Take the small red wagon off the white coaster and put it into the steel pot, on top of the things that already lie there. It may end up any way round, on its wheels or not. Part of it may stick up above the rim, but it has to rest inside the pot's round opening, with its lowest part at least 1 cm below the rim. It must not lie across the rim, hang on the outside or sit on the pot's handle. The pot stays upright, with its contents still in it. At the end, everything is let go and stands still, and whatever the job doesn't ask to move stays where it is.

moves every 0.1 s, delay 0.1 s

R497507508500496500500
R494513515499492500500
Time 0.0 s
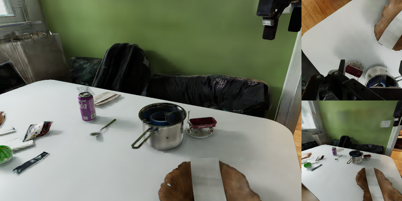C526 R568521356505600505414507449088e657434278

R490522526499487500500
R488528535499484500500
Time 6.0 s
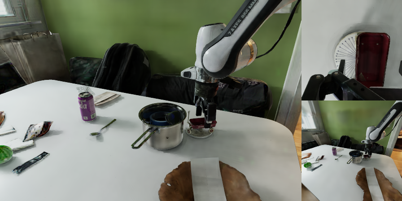C526 R546606410499600499513499401088e607462347

R501507502
R501504502
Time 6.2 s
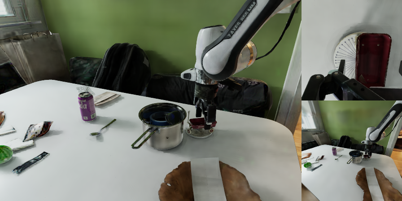C526 R546607410499600499513499401088e607463347

R501502502
R501500502
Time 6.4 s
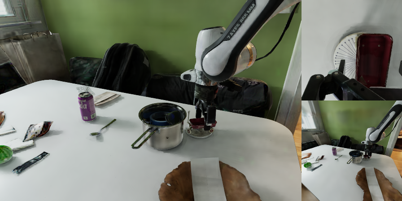C526 R546608410499600499513499401088e606464347

R502500502
R502500502
hold
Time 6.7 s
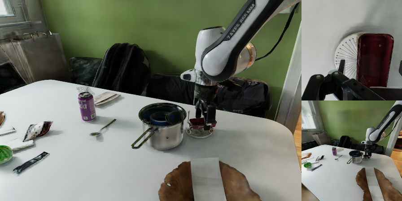C526 R546608410499600499513499401088e606464347

hold
hold
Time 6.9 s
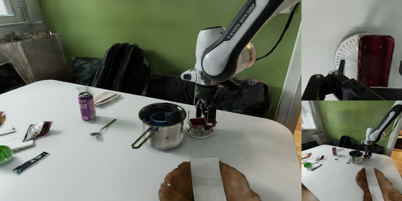C526 R547608411499600499513499401088e606464347

hold
hold
R499500499500500499460
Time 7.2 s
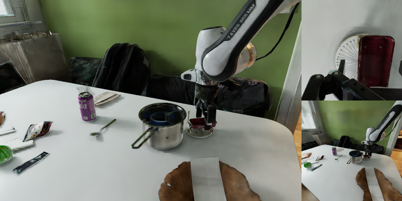C526 R547608411499600499513499401088e606464347

R499500499500500499460
R500500499500500499460
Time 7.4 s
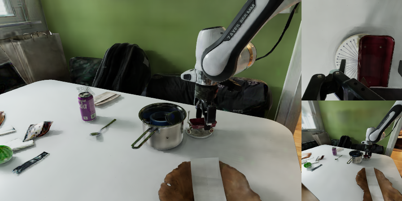C526 R547608411499600500514500401081e606464347

R500500499500500499460
R501500500500500500460
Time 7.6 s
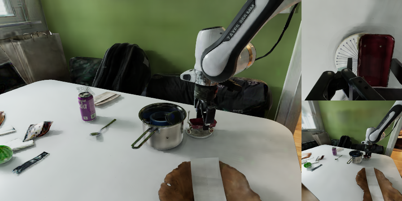C526 R546608410500600500514500401062e606464347

R501500500500500500460
R501500500500500500460
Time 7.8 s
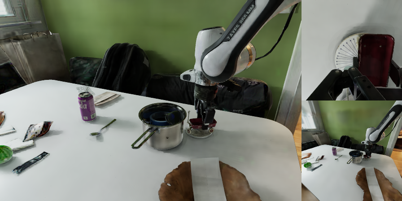C526 R546608410500600500514500401050e606464347

R501500500500500500460
R501500500500500500460
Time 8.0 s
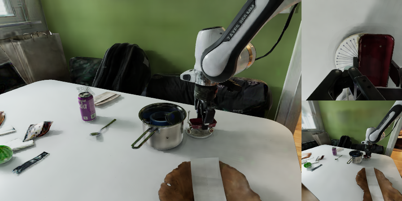C526 R546608410500600500514500401050e606464347

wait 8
R502493500
R503486500
R509471502
R515457503
